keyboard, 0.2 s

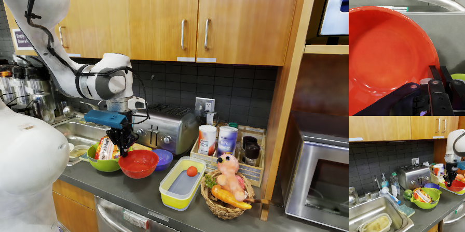R -178 351 608, 0 100 0, -90 0 43, 6. Camera 502, 1 32 95, 100 -2 0

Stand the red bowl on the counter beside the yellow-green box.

> a1 f10 s1 x6
